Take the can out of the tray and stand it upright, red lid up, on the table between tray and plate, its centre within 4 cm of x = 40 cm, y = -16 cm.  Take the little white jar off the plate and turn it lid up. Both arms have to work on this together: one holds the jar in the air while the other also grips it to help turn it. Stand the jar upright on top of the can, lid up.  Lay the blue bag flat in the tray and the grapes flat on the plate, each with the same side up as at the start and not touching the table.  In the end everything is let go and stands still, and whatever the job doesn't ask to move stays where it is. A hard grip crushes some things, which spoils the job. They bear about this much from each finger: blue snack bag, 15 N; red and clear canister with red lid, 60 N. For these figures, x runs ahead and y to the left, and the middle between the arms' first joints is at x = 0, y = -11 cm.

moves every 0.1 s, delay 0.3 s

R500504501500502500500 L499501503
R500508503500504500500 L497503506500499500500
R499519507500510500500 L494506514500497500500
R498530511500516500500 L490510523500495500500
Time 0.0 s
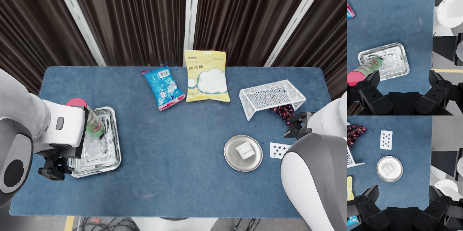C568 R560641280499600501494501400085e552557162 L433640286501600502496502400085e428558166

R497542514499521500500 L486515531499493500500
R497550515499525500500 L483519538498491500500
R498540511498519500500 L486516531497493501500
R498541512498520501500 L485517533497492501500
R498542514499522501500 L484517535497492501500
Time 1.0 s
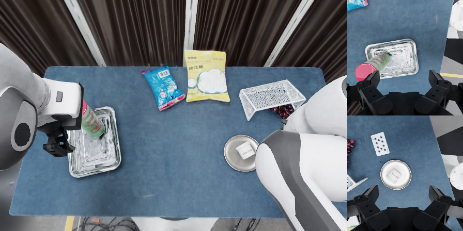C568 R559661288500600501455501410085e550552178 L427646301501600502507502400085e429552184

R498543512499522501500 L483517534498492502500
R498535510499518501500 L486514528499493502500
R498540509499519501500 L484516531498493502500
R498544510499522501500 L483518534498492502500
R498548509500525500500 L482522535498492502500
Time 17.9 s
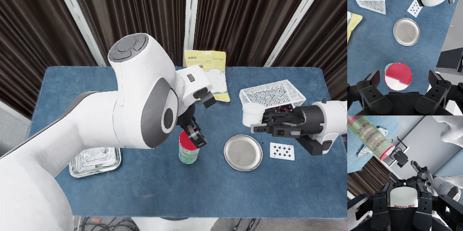C568 R541647302400505496499429430042e572559230 L506654302540591491536475410084e436550208

L525491507496495472500
L525493509496494472500
L525494511496494472500
L525495512496494472500
L525495513496493473500
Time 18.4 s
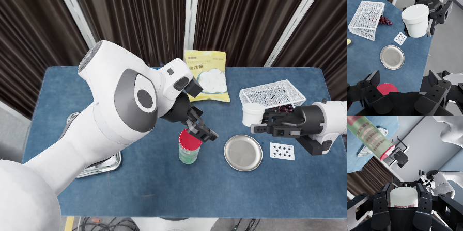C568 R541647302400505496499429430042e572559230 L515647303572569488530454416084e435550210

L526496513496493473500
L526497513496493472500
L527499511496492472500
L527502511496492472500
L525504510497492475500
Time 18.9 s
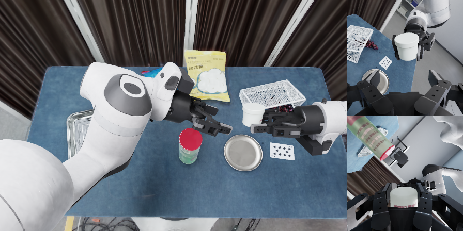C568 R541647302400505496499429430042e572559230 L525643304590543489519440423084e436551217

L522506508498493479500
L517506508499493483500
L514504508500494488500
L511503508501494491500
L510502508501495493500
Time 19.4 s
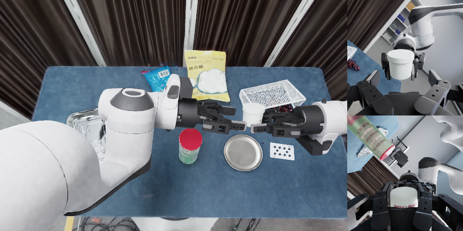C568 R541647302400505496499429430042e572559230 L535642305599512493503430429084e439554226

L510502508501495494500
L508503508502496495500
L509504508502496496500
L509504509502496497500
L507504509502496498500
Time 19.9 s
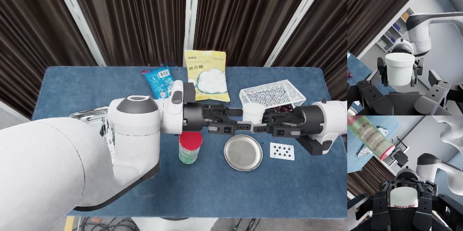C568 R541647302400505496499429430042e572559230 L539642305600503495499428431084e441555230

L505504509503496498500
L503504509503496499500
L502505510503496499500
L502505509502496499500
L501505509502496499500
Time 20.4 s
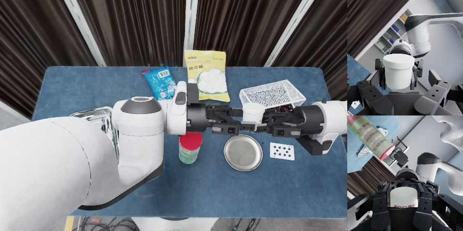C568 R541647302400505496499429430042e572559230 L541642304600501495498428431084e442556231

L501506508502497499500
L501505506
L500503505
L499501503
L498499502
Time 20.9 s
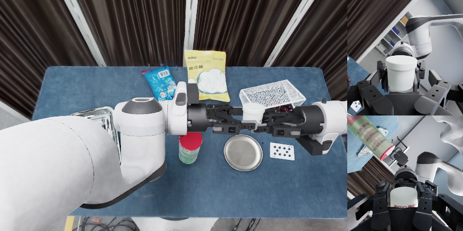C568 R541647302400505496499429430042e572559230 L542643306600500497498429430084e442556232

hold
hold
hold
L500499498
L500499498
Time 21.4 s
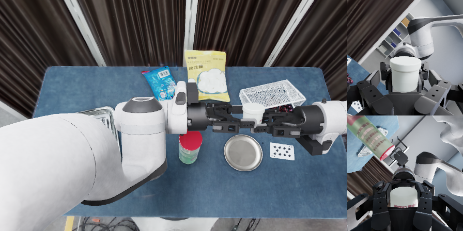C568 R541647302400505496499429430042e572559230 L542643307600500499499429429084e442556233

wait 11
L499501498
L499501498
L499501498500500500460
L500500499500500500460
L500500499501500500460
L500499500502500500460
L501500500503500500460
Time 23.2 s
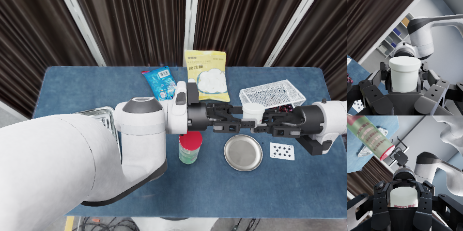C568 R541647302400505496499429430042e572559230 L542643307600500499499429429076e442556233

L501500500503500500460
L501500500503500500460
L501500500503500500460
R500500500503500500490 L501500500506500500460
R500501500505500500490 L501500500508500500490
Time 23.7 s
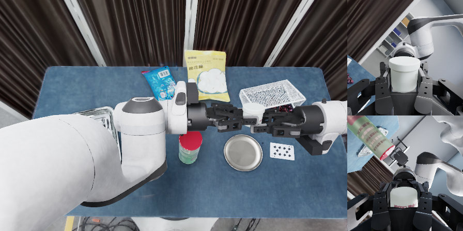C568 R541647302400505496499429429042e572559230 L542643307600500499499430429044e442556233

R500501501511500500490 L501499499514500500490
R500501502516500500490 L501499499519500500490
R500501502520500500490 L501499498523500500490
R500501502523500501490 L501498498525500500490
R500501502524500501490 L501498497527500500490
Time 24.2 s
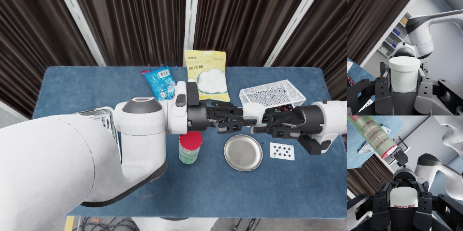C568 R541647303400506496499436423042e572559230 L542643307600500499499436423044e442556233

R500501502525500501490 L501498497528500500490
R500500502525500501490 L500498496528500500490
R500500502525500500490 L501498496528500500490
R500500502524500500490 L501498496526500499490
R500499501522500500490 L501498496525501499490
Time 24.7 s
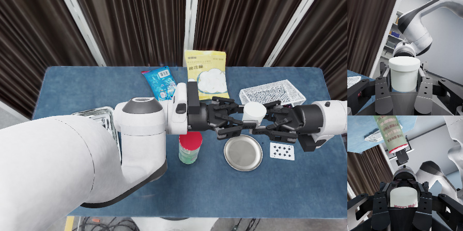C568 R541648304400507498499463407042e572559230 L542643307600501499499464407044e442556232

R501499500517500500540 L501498496520501499490
R501498500513500500540 L501497496516501499490
R501498499508500500540 L501497496510501499490
R501498499505500500534 L500497497505500499490
R504498499503501500526 L499498499
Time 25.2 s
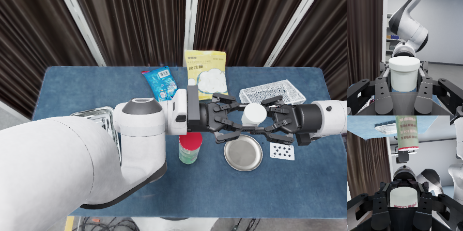C568 R540649306400507500499491400046e572559230 L542643307600501499499493400044e442556232

R507498499501501500517 L499498500
R516498499500502499509 L499498501
R524499499499504498500 L498498501
R533501499495507494500 L494499500
R540503499492510490500 L490500499
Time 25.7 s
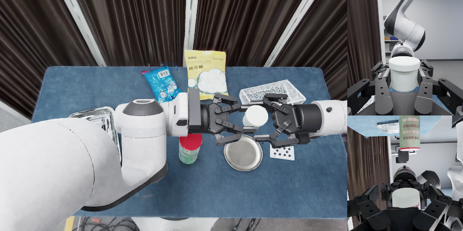C568 R541649306400507501499496400084e572558230 L542643306600501498498500400044e442556231

R542507501488513486500 L482503497
R540509501486515484500 L475504495
R536512502484517483500 L468506493
R532516503484517483500 L463507492
R530518504484517483500 L461507491
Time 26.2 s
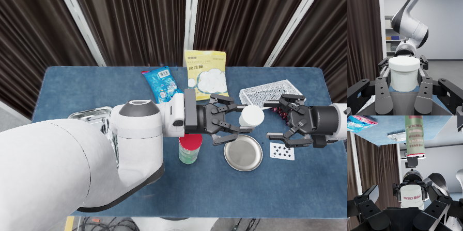C568 R554652308403518514484488402085e573557227 L538644306600501500500500400044e441555231

R530520506483518483500 L460507491
R530520506483518483500 L461507490
R530521507483518483500 L462507490
R528520508483517483500 L463508490
R527521508484517483500 L463508490
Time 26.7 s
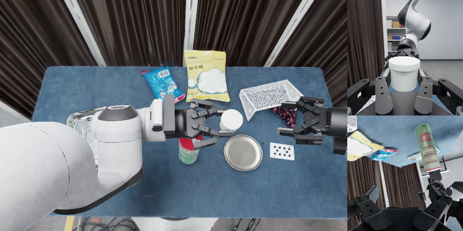C568 R567660313414541531458477413085e569554220 L525647304600501500500500400044e438555230

R527521509484517483500 L465511491
R527521509484518484500 L468514492
R528521509483518484500 L472520492
R528520510483518484500 L476526493
R529520510484518483500 L481529495
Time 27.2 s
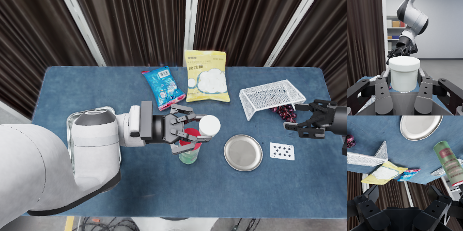C568 R577668317431561539436473429085e567553218 L513651302600501501501500400044e435554231

R529521512484518483500 L484530497
R529523512484518484500 L490523499499503499490
R529525514484518484500 L494515500499503499490
R528528516484518484500 L497508502499503498490
R526530518485518485500 L498504502500503498490
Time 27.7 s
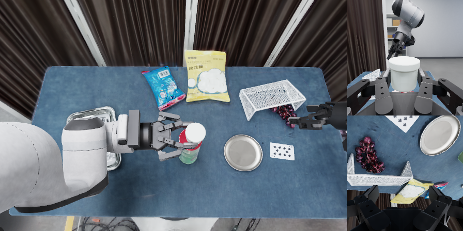C568 R590677321458583538414478454085e565553220 L505659300600502501501500400044e433556234

R519523517489513489500 L498503503500503498490
R515522518491512490500 L498504503
R515521517492512491500 L498504504
R515520516492511491500 L499504503
R513517515493509492500 L500503502
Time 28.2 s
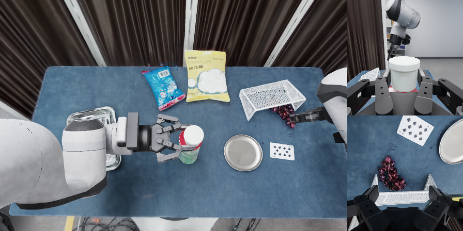C568 R596685324478593529405486473085e565555226 L505660300600501500500500400044e433557236

R511515514494508493500 L501502500
R510513513495507494500
R510512512496507494500 L502499499
R510512511496506494500 L501498499
R510512511496506494500 L500498499
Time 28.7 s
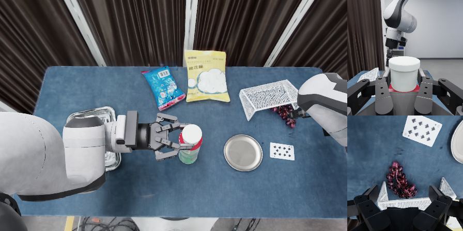C568 R599691326490597523401493485085e566558232 L504661301600500498498500400044e433558240

R510511511496506494500 L499498500
R509509511497504495500 L499498500
R508506510498503496500
R507504508499502497500
R508502507 L500498499
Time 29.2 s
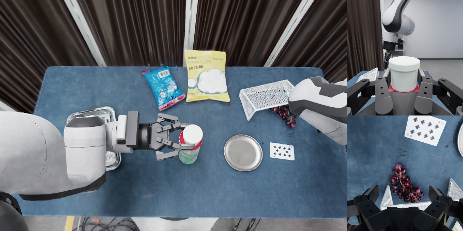C568 R600694327496598519400498491085e565560235 L504661301600500498498500400044e433558240

R508502507 L500498499
R507502506
R505502506
R503502504
R501502503
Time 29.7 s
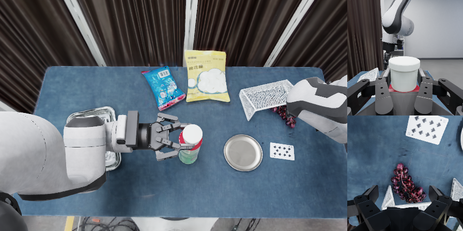C568 R601695328498598518400499493085e565560237 L504661301600500498498500400044e433558240

R501501501
L500501498
hold
hold
hold
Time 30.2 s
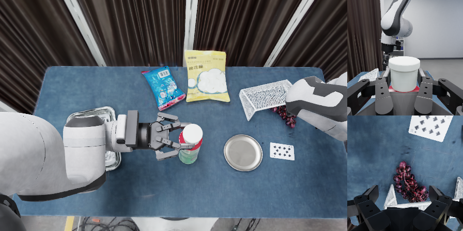C568 R602696330499598517400500494085e565561238 L504661301600500498498500400044e433558239

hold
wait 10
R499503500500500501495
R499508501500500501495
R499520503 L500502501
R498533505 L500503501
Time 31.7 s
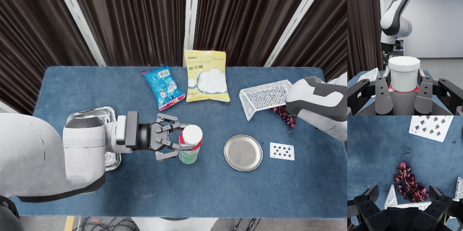C568 R602696330499598517400501494084e565562239 L504661300600500498498500400044e433558239

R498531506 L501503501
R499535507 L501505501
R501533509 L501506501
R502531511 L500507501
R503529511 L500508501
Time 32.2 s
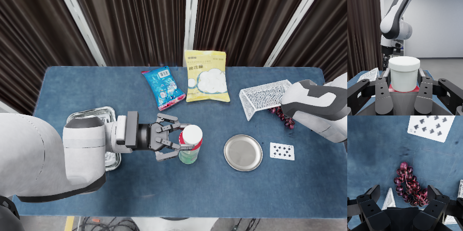C568 R601702330500599517400501494080e565564242 L504661300600500498498500400044e433558239

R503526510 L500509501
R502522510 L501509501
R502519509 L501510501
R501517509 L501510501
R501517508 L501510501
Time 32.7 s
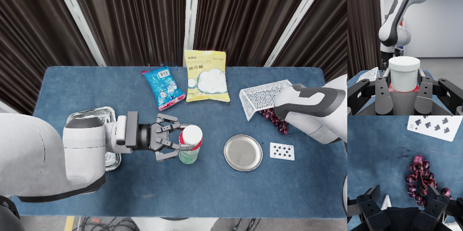C568 R601710331500599516400501494080e567568248 L504662300600501498498500400044e433558239

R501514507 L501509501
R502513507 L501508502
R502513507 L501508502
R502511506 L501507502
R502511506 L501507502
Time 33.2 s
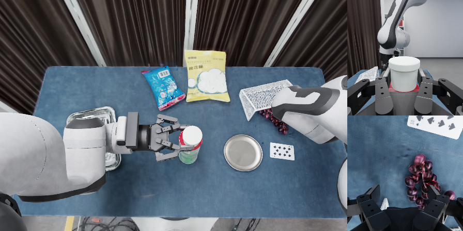C568 R601713332500599516400501494080e567571250 L504662300600501498498499400044e433558240

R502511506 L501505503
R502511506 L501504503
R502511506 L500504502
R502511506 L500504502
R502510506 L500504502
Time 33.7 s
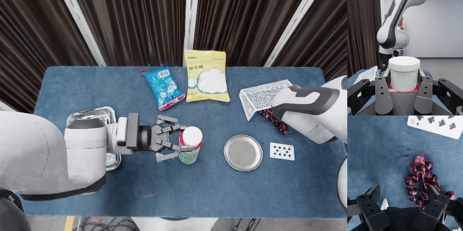C568 R601714332500599516400501494080e568571251 L504663300600500498498499400044e433559241

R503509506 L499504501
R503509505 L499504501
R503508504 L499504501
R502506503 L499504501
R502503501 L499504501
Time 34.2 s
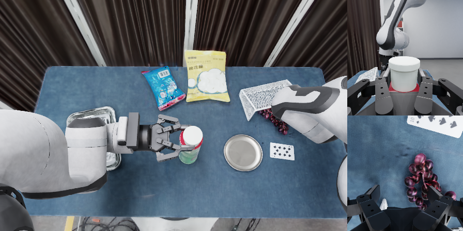C568 R601715333499599517400500494080e568572252 L504663300600500498498500400044e433559241

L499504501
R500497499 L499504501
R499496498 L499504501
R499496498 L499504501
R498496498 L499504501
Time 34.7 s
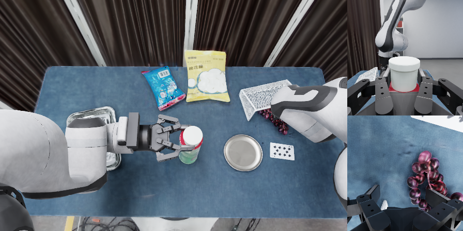C568 R602717334499598517400500494080e569574253 L504663300600500498498500400044e433559241

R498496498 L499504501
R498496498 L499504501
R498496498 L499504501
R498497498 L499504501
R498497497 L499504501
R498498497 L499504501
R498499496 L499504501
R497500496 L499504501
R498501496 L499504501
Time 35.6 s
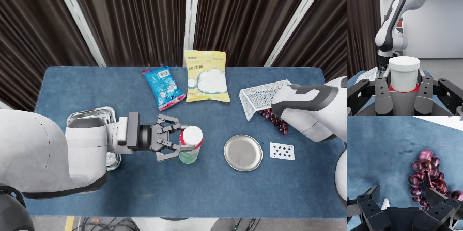C568 R602716334499598518400500494080e569573253 L504663300600500498498500400044e434559241

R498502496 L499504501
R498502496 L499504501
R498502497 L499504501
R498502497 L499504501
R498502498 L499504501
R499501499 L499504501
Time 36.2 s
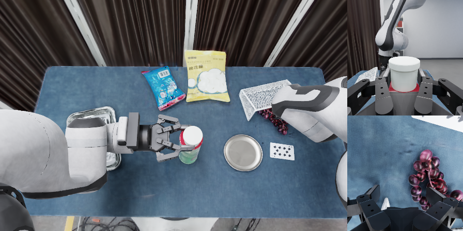C568 R602716334499598518400500494080e569573252 L504663300600500498498500400044e434559241

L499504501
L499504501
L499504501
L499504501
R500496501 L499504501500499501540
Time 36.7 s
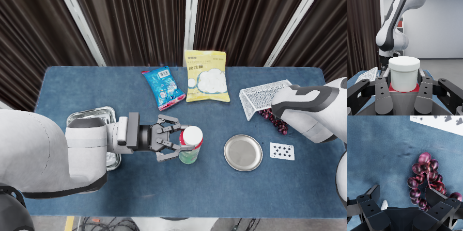C568 R601716333498598517400500494080e569573252 L504663300600500498498500400044e434559241

R500493500 L499504501500499501540
R500484498500501499505 L499504501500499501540
R500475497500501499505 L499502501500499501533
R498465493 L497499501500499500524
R495458491500500499500 L494496501500500500515
R488459485 L486495501500500500506
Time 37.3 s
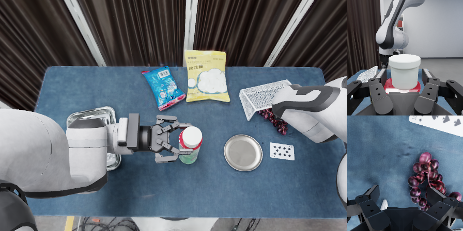C568 R601714333498599517400499493085e568571250 L504665300600500498498500400070e434560242

R483461480501500499500 L478494501
R480470477 L466493499
R479478476501500499500 L457490496
R487485483 L453487494
R496490491 L456485494
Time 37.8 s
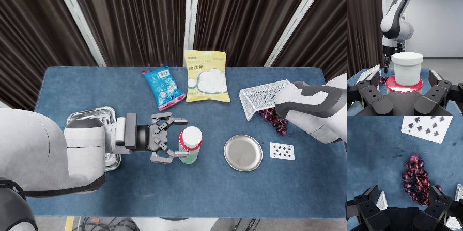C568 R596703328497599517400499491085e564564242 L501666302600501500500500400085e432560243

R503492498501502498500 L462485493
R506494502501502497500 L472485492
R506495504501502497500 L478485491499503499500
R505495505501502498500 L482485491499503499500
R504495505502502498500 L484485491499503499500
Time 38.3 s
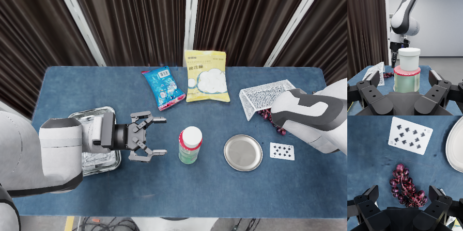C568 R591700323496599516401498490085e562560237 L486665303600501501501500400085e428560243

R503496505 L485485491499503499500
R503498504 L485485491499503499500
R502500502 L486485491499503499500
L486485491499503499500
L487485491499503499500
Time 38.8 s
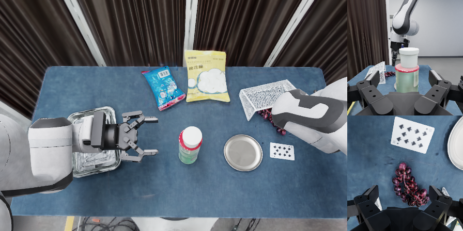C568 R592699323498599517400499491085e562560236 L481665303600501501501501400085e426560243

L490486491499503499500
L493486491498503499500
L495487491498503499500
L496487491498503500500
L496487491498503500500
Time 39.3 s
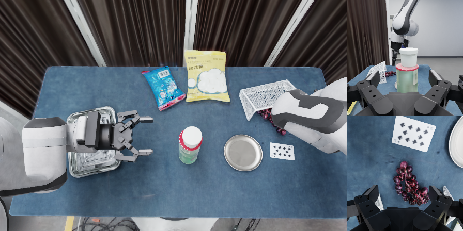C568 R593699324499598517400500492085e562560236 L478664303600501501501501400085e425560242

L496487491498503500500
L496488493
L497491495
L498495496
L500499497
L501501497
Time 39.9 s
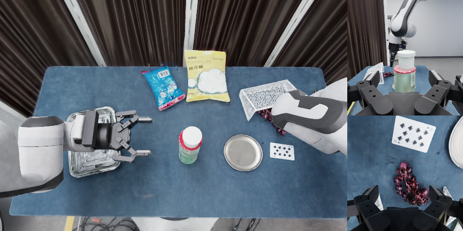C568 R592699324499598517400500492085e562560236 L477661302600501499499500400085e425559241

L501502498
L501502500
hold
hold
hold
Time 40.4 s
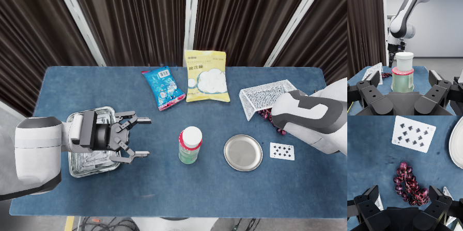C568 R593699324499598517400500492085e562560236 L477660300600501498498499400085e424558239

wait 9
R499504502500500500495
R499508503500500500495
R498520504
R497528506500501500500
R498527506
R499527506500502501500
R501523506
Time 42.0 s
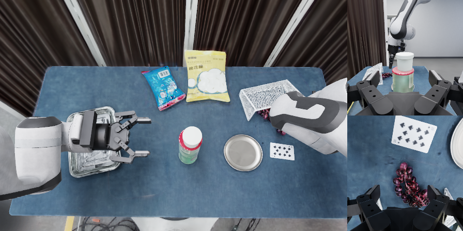C568 R592702324500598517400501492080e562561239 L477660301600501498498500400085e424558239

R502520506
R502517506
R502514505
R502512505
R502511504
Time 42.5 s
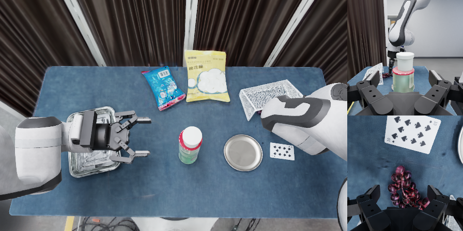C568 R591711325500599517400501493080e563565245 L477660301600501499499500400085e424558239

R502510504
R502510504
R501507503
R501505503
R501502503
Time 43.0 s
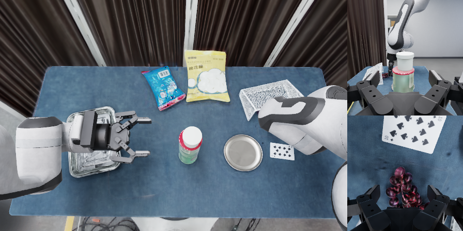C568 R591715326500599517400501493080e564568248 L477661301600501499499499400085e424558240

R502501502
R502500502
R502500501
R502500501
hold
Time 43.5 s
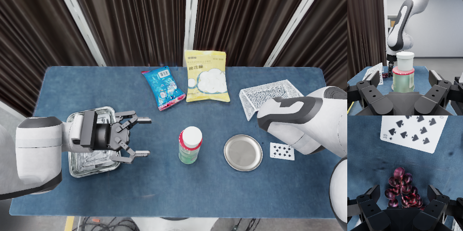C568 R591716326500599517400501493080e564569249 L477661301600501499499500400085e424558240

hold
hold
hold
hold
hold
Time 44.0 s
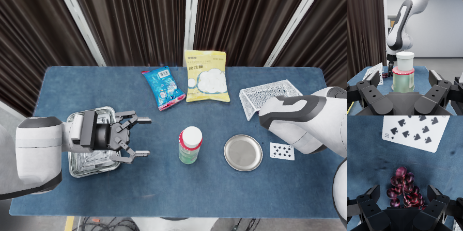C568 R592716327499598517400500494080e565569249 L477661301600501499499500400085e424558240

hold
R500500500500501500460
R500500500500501500460
R500500500500501500460
R500500500500501500460
R500500500500501500460
R500500499499501500460
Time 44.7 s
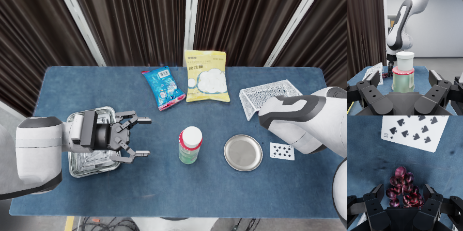C568 R591716327499598517400500494062e565569249 L477661301600501499499500400085e425558240

R500501499499501500460
R500501499499501500460
R500501499
R500501499
R500501499
